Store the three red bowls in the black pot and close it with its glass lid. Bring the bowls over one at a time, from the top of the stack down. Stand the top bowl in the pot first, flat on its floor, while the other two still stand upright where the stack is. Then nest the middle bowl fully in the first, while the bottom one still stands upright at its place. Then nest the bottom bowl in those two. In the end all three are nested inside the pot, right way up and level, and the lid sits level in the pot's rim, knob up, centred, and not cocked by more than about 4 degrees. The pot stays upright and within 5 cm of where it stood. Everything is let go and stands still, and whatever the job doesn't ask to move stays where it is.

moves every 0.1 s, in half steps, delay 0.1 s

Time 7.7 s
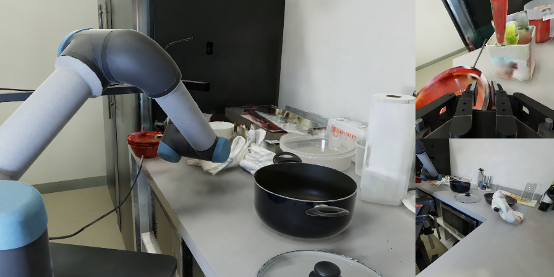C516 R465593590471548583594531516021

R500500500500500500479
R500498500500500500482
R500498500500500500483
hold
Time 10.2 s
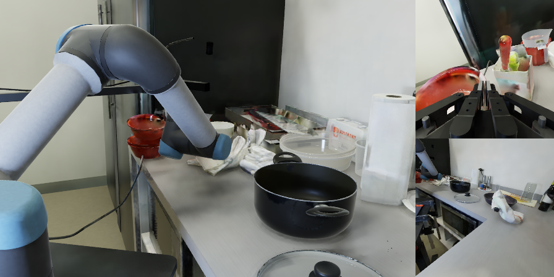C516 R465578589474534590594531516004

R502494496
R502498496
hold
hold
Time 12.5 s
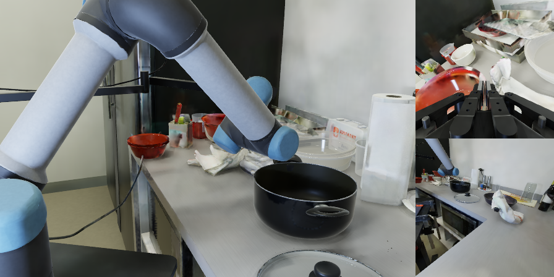C516 R537568536504547588589538476004

R646482236489540515496
R603488295491530511496
R607488243491538516496
R575492302494528512496
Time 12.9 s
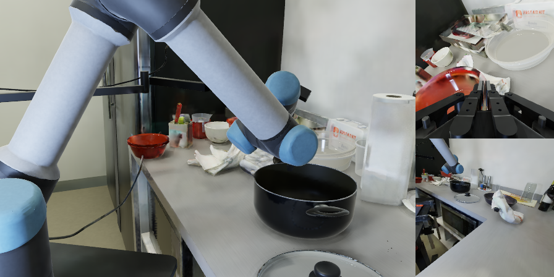C516 R556566505515552584582541460004

R574492262494536516496
R561494244495538518496
R544496292496532515496
R530498294496532515496
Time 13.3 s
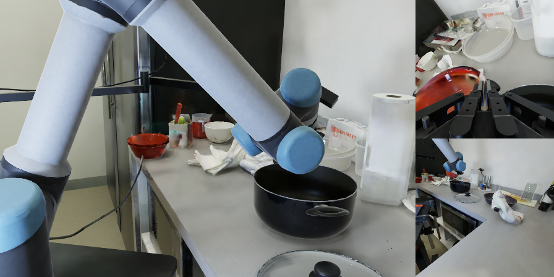C516 R564565480523555580573545449004

R517500321497528514496
R509502355498522511496
R504502400500516507496
R502502440501510504496
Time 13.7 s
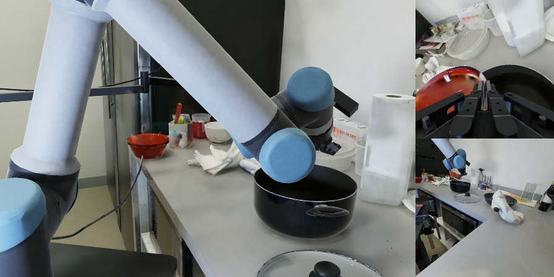C516 R567564456530557576563548439004

R500502468
R500502486
R500502493
hold
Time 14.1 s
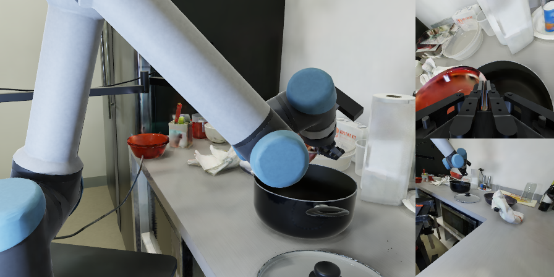C516 R567564453531557576561549438004

hold
hold
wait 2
R502512503493506490496
R504522502486512480496
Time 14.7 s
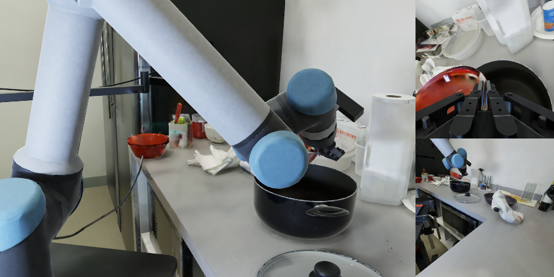C516 R567565452531558576561549438004

R508532502480518470496
R509540503475522464496
R511544502473524461496
R511546502473524461496
